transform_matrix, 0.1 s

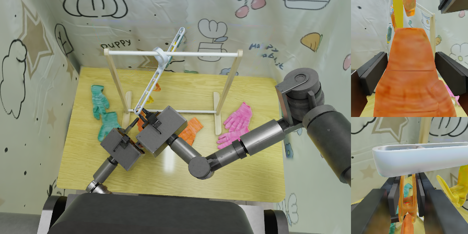R 390 127 333, 64 75 -16, 76 -65 1, 14. L 370 127 232, 74 -59 33, -63 -78 1, 52. Camera 64 -18 1148, 36 2 -93, 6 -100 0
right matrix: 0.096 0.759 0.644 0.390 0.126 -0.651 0.748 0.127 0.987 0.009 -0.158 0.333; gripper: 0.014
left matrix: -0.252 -0.629 0.735 0.370 0.212 -0.777 -0.592 0.127 0.944 0.007 0.329 0.232; gripper: 0.052

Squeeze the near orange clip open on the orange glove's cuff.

right matrix: 0.106 0.754 0.649 0.392 0.125 -0.657 0.743 0.124 0.987 0.002 -0.164 0.331; gripper: 0.001
left matrix: -0.251 -0.627 0.737 0.370 0.212 -0.779 -0.590 0.126 0.944 0.009 0.328 0.233; gripper: 0.030
